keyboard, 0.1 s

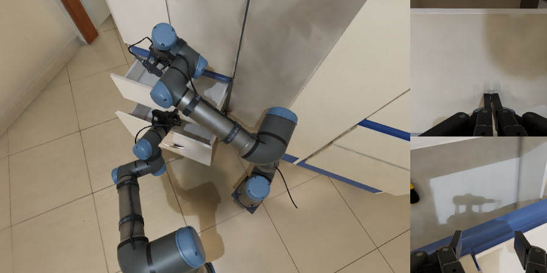R -179 693 673, -18 86 48, -80 -41 44, 60. L -148 880 531, 34 41 85, 93 0 -37, 4. Camera 1301, 0 91 41, 100 0 0

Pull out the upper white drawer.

R> x1 L> d2 w5 x4
